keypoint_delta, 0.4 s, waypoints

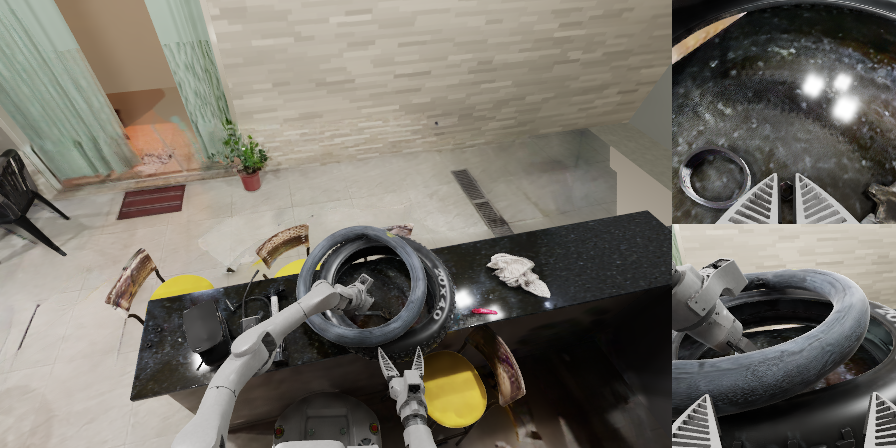R 200 1113 421, -1 35 94, 100 0 1, 119. L 127 1243 693, 38 81 45, 77 0 -63, 10. Camera 1269, -1 75 67, 100 1 0

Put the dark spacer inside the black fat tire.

L503503503507501493488501508
